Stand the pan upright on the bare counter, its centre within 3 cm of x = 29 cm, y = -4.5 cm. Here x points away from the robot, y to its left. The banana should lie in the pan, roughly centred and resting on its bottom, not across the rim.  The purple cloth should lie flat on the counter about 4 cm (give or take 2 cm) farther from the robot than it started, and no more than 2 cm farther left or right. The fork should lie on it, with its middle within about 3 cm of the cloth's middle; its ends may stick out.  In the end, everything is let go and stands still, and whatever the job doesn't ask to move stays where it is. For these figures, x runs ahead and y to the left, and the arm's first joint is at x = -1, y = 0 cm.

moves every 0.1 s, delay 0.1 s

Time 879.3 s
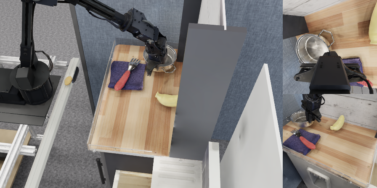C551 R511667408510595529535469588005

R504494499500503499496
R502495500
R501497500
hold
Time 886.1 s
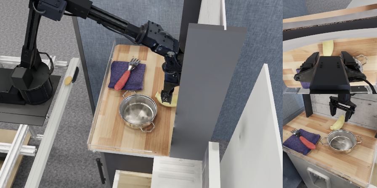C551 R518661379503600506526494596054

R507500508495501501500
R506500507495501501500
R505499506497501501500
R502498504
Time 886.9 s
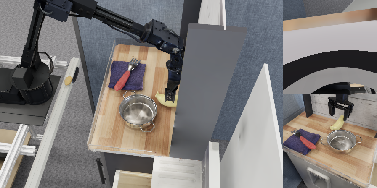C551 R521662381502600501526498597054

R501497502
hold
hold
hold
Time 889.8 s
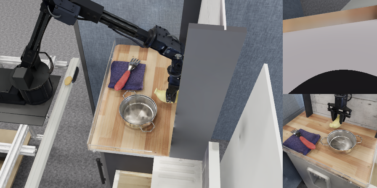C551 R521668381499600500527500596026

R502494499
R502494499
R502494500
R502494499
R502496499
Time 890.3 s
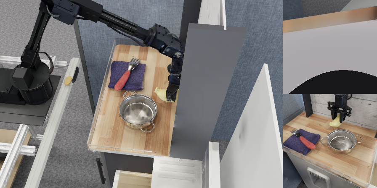C551 R521667381499600500527500596026

R501498500
hold
hold
R498494498500504500490
R496488497500508499490
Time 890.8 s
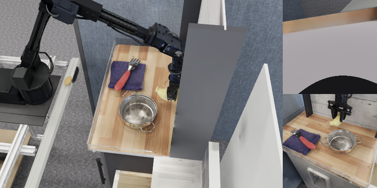C551 R521666381500600500527500596026

R487486492500510499490
R479488487500511500490
R472493486501512501490
R469497482501513501490
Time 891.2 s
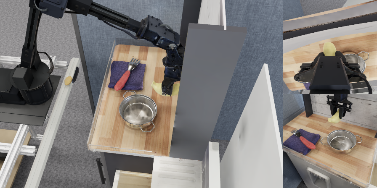C551 R515660380500600500535499594026

R468501482500513500490
R469504483500513499490
R471510485500513500490
R475514487500513500490
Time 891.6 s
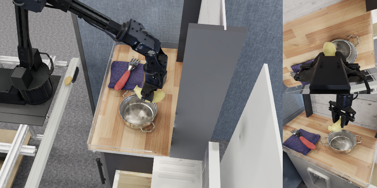C551 R505661375500600501545500589026

R484511491500510500490
R489512493501509501490
R493514495500509500490
R493516495500509501490
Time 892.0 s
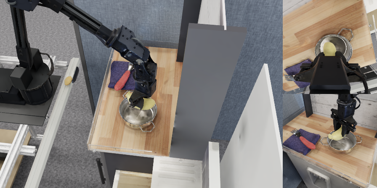C551 R500665372501600500555499584026

R494515496501507501490
R496513496501506500490
R496513498501505501490
R496512498501505501490
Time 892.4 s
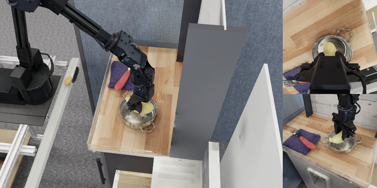C551 R499668372502600500557499582026

R496512498501505501490
R496512498501505501490
R497510498501505501490
R497506499501504501518
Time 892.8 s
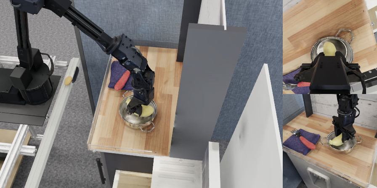C551 R499670371502600500558499582026

R496505499501504501518
R496504499501504501515
R497504499501504501500
R497504499501504500500
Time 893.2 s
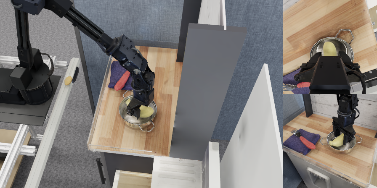C551 R499671372502600500558499581042

R497503499500503500500
R498501499
hold
hold
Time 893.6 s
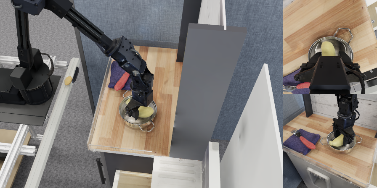C551 R498672371501600500560499580042

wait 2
R502493500
R503487499
R503480504500505500500
R503475510500510500500
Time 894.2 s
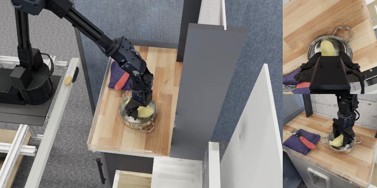C551 R497670371499600501564500577042

R502478518500512498500
R499484524500514498500
R496491530500514500505
R494494532500514501505
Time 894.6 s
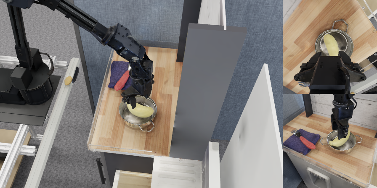C551 R498663377502600500581498558044

R494496532500514501505
R495497531500514500500
R494498531500514500500
R495498531500514500500
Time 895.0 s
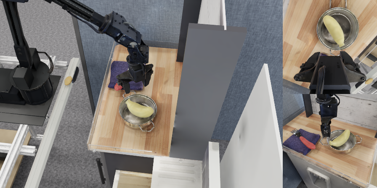C551 R495663388501600500594499534049

R495499531500513500500
R494499530500513501500
R494499531500514501505
R495500531500514500505
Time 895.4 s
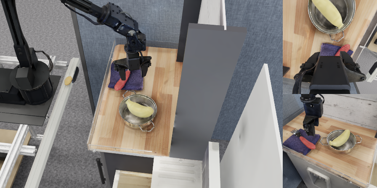C551 R494663397501600500599499513050

R494502530500513500500
R494502527500511500500
R495502520500506500500
R496504516500506501500
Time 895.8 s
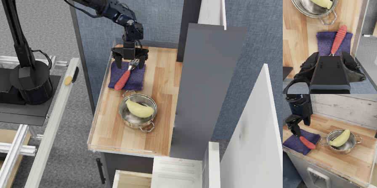C551 R492663406500600500600500491053

R497505515500507500500
R497505514500506500500
R497504513500504500500
R497504509
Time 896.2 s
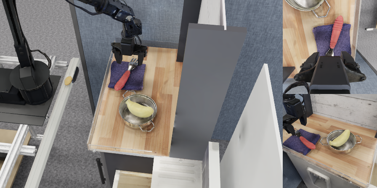C551 R491664411502600500598499478053

R497505507500503501500
R497507506500507501500
R498508506500508500500
R498507507500506500500
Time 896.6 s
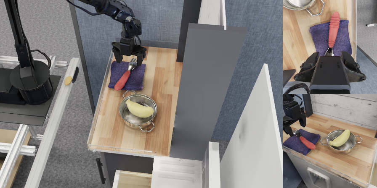C551 R491666412502600500595499470053

R498504506
R498502504
R498501503
R498500503
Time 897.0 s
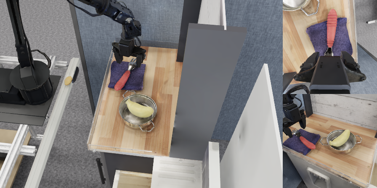C551 R491667413501600500594499465053

R499501504
R499500504
R499500503
R499500502
hold
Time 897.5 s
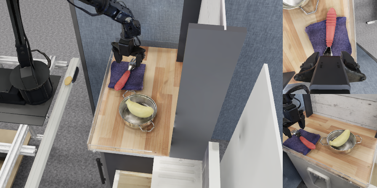C551 R491667413501600500594499466053

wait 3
R501505499
R502511499
R501514499
R500515498
